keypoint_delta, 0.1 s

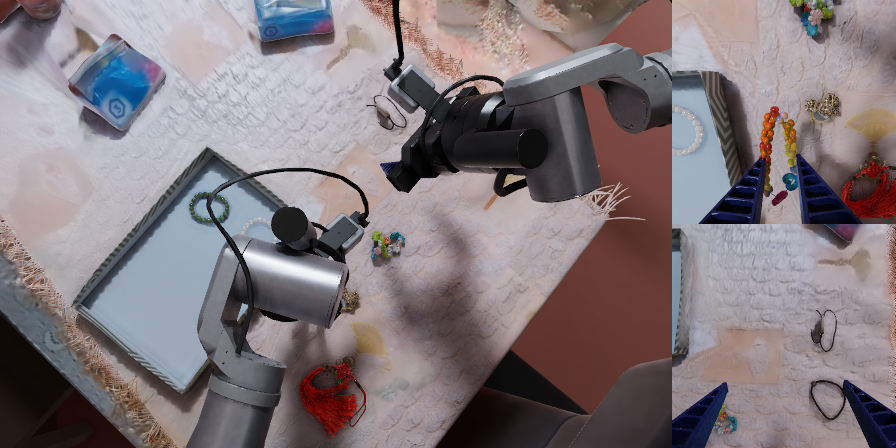R 105 713 288, -41 84 35, 65 0 76, 103. L -37 793 81, 10 99 10, 74 -1 -68, 28. Camera 861, 0 97 22, 100 0 0

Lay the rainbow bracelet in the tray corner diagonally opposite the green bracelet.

R500500500497500496503500503 L469500486477500525514500482
